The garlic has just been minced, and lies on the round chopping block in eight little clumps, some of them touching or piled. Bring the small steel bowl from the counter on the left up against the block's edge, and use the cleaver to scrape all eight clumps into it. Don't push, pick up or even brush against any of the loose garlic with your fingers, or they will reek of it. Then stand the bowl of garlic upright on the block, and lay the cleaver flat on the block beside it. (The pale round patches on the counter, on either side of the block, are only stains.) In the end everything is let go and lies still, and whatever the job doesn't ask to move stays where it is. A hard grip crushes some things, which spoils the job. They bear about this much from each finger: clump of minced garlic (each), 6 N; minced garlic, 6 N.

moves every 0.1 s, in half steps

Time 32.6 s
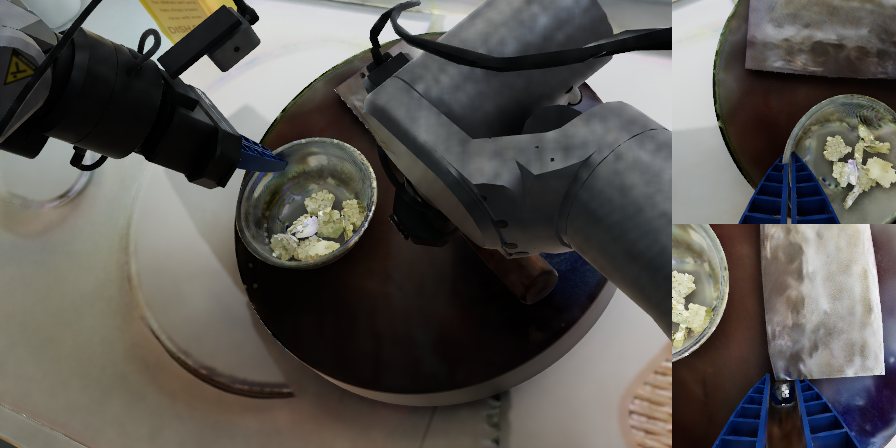C557 R480658334481594529585501553023e522578258 L438656353546589509558478421003e359594302

R508516503
R507512502
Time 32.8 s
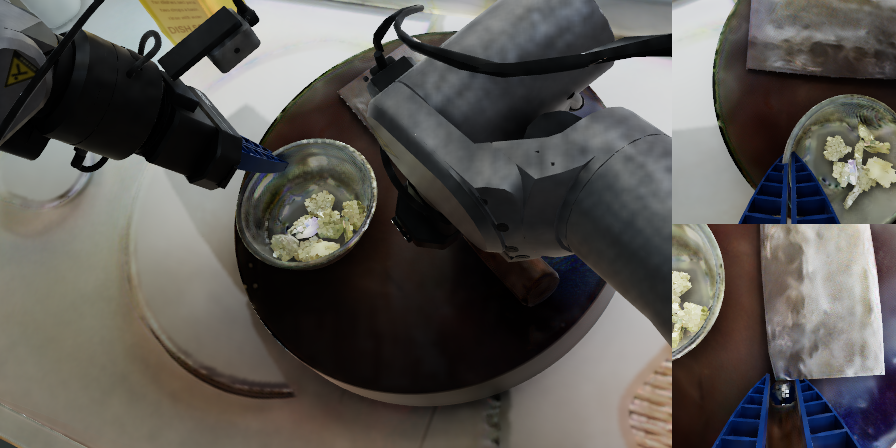C557 R480660334481594529585501552023e522578258 L438657353546589509558478422003e359595302

R507508502
R505506502 Le500490504
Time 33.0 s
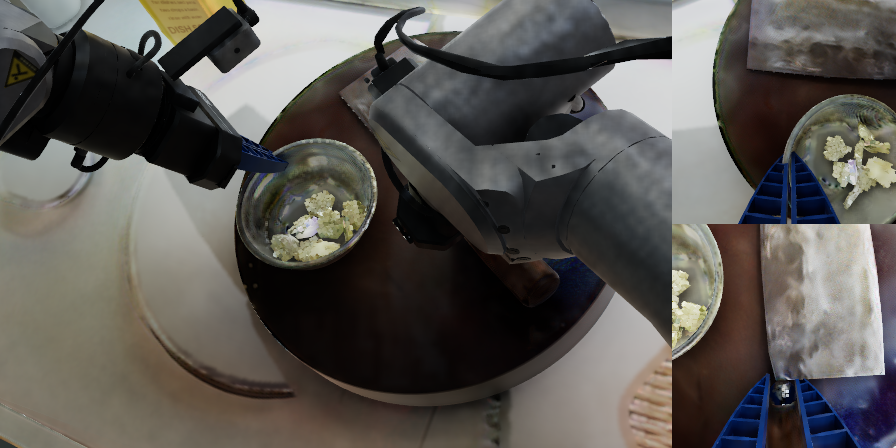C557 R480660334481594529585501552023e522579258 L438657353546589509558478422003e359595302

R505504502 Le500490504
R505504502
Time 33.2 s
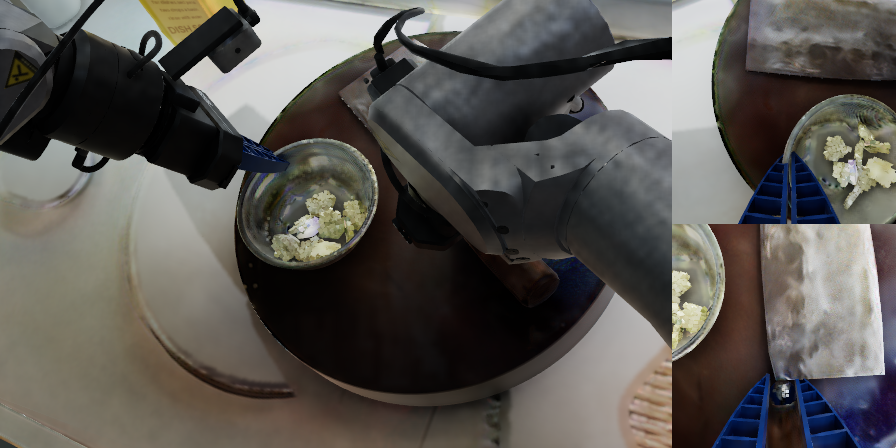C557 R480660334481594529585501552023e522579258 L438657353546588509558478421003e358594303

R507504502
R507504502
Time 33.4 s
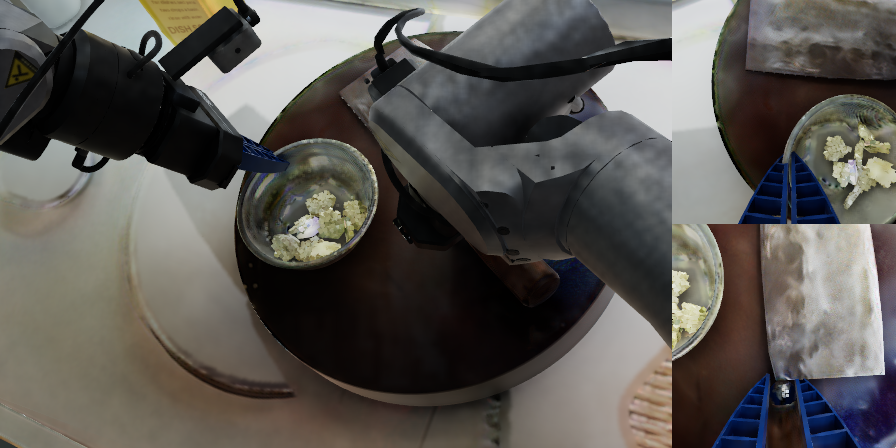C557 R480660334482594529585500552023e522579258 L438657353546588509558478421003e358594303

R505502502
hold
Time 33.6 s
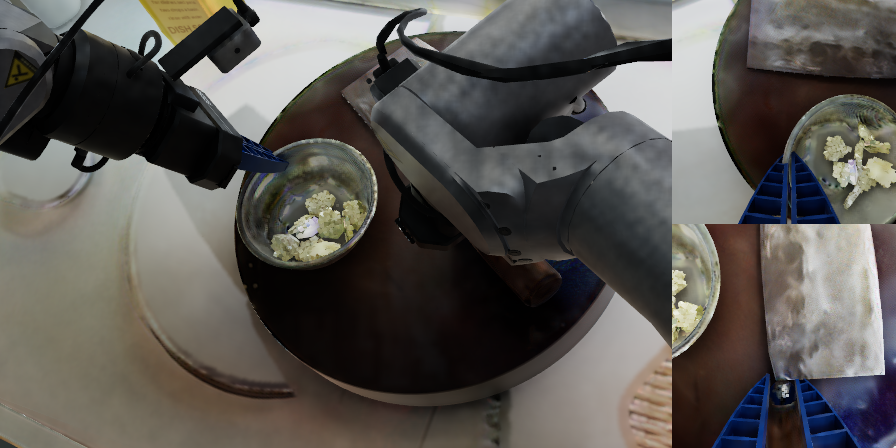C557 R481661335482594529585500552023e522579258 L438657353546588509558478421003e358594303

hold
hold
hold
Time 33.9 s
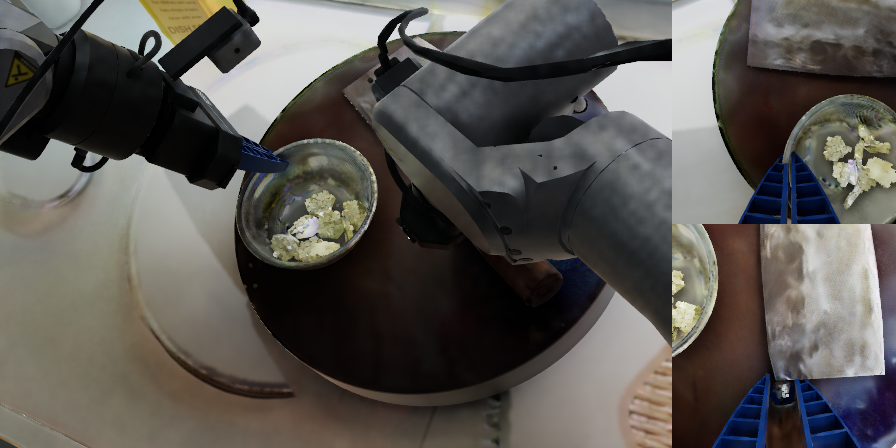C557 R481661335482594529585500552023e522579258 L438657353546588509558478421003e358593303

R500500500500500500523 L500500500500500500515
R500500500500500500523 L500500500500500500515
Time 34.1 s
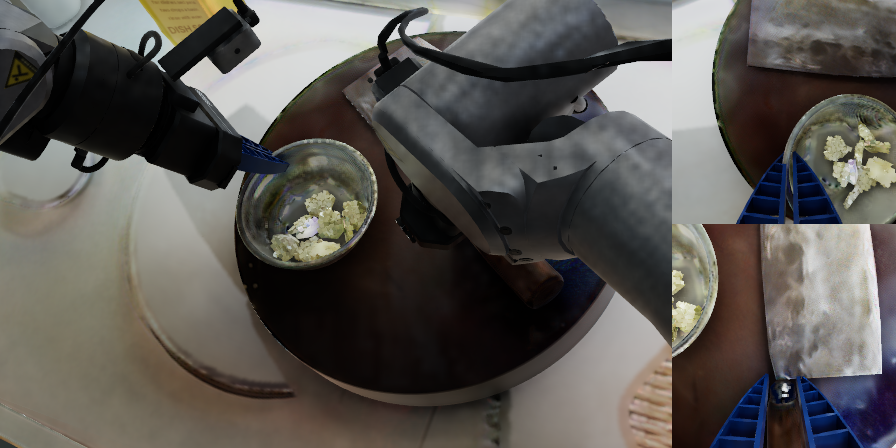C557 R481661335482594529585500552034e522579258 L438657353546589509558478421010e358593303

R501498497500500500519 L500496500500500500511
R501494497 L498494501
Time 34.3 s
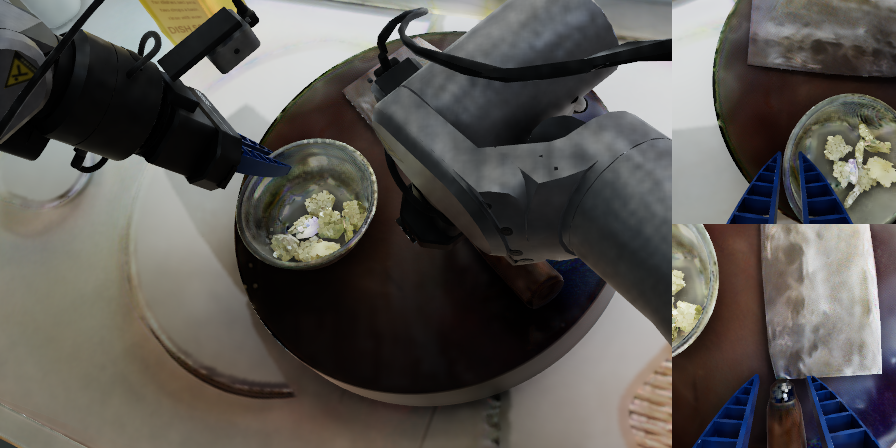C557 R481661335482594529585500552045e522579258 L438657353545589509558478422016e358593303

R503478492 L491478499
R506462489 L484462498
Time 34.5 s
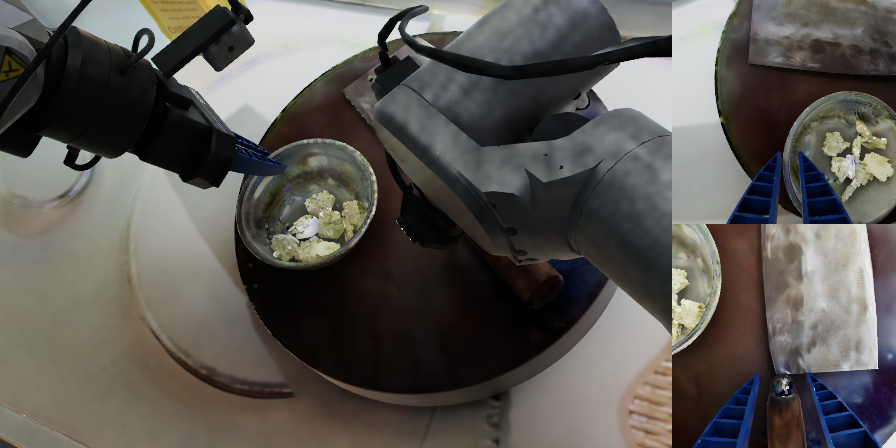C557 R481658334482594529585500552045e524577257 L436654353545589509558478422016e357591302

R511438483 L473440497
R515424477 L466428494
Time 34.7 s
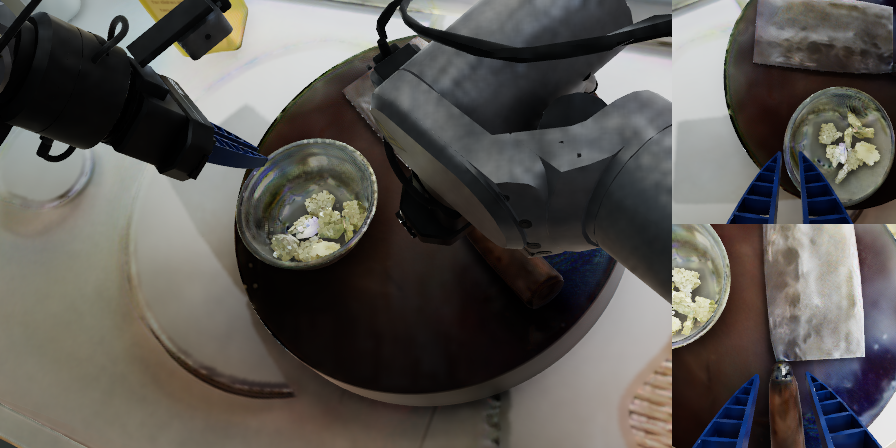C557 R483652332482594529585500552045e527574256 L433648352546589509558478422016e354588302

R512430480 L469436497e471444492
R509446484 L475452497e478450493
